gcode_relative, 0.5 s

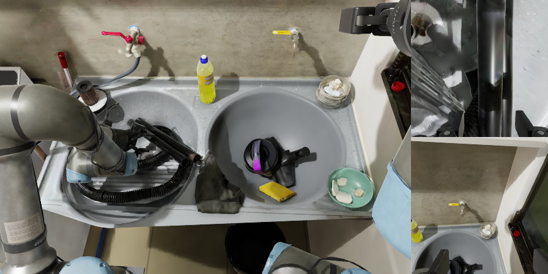R 260 -229 729, 80 -18 -57, -14 -98 11, 87. L 541 291 -22, 35 -65 -67, 68 -32 66, 59. Camera -109 -12 996, 55 7 -83, 6 -100 -5

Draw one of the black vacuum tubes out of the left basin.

T2 G91 G1 X11.8 Y-20.0 Z-17.8 A0.0 B0.0 C0.0 S59.8
